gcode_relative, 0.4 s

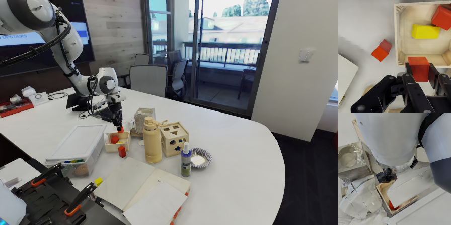R 584 135 144, -7 -13 -99, 84 53 -13, 29. Camera 16 -546 658, 77 46 -45, 50 -86 -2

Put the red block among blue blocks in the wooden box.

G91 G1 X-0.1 Y1.2 Z-12.8 A-0.3 B0.0 C0.4 S0.0
